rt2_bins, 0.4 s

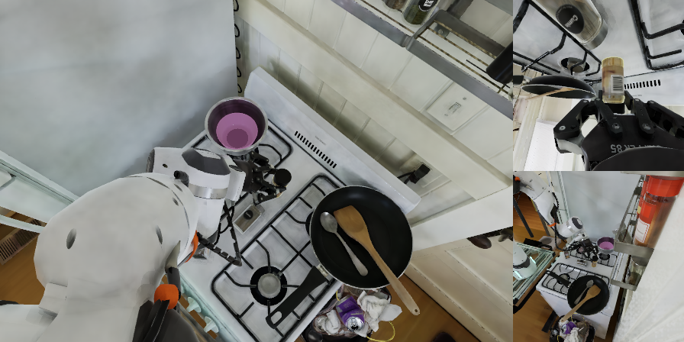R 512 195 104, 64 -48 -60, 58 82 -3, 44. Camera 258 48 879, 28 25 -93, 70 -72 1

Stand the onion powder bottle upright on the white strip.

0 127 129 115 125 114 128 244
